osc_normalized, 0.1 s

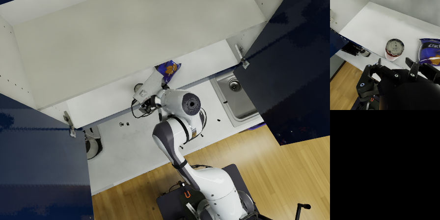R 659 109 711, 49 29 -82, 50 -87 -1, 87. Camera 340 166 1683, 23 -10 -97, -40 -92 0

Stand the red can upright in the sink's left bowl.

[0.029, 0.019, 0.000, 0.000, 0.000, 0.000, -0.99]
